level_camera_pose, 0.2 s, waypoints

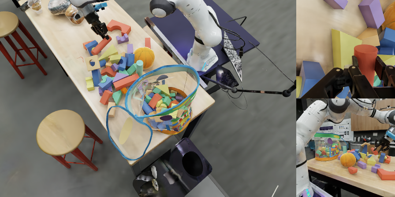R -256 952 906, 47 81 -36, 67 -59 -45, 28. Camera 1073, 0 89 46, 100 0 0
R436738476547581464567441455028

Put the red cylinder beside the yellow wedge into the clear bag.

R437738476548580464565440454000
